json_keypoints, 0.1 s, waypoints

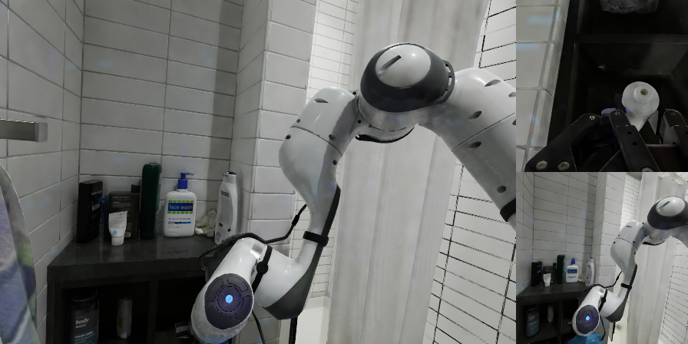R 519 303 137, 70 -20 -69, 25 97 -3, 27. Camera -16 533 585, 84 -54 -9, -53 -84 9
{"arm": {"points": [434.9, 326.9, 219.3, 512.9, 280.0, 137.5, 524.5, 325.9, 136.0]}}

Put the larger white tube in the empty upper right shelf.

{"arm": {"points": [493.7, 324.0, 167.3, 577.4, 297.4, 85.0, 581.2, 317.2, 84.9]}}
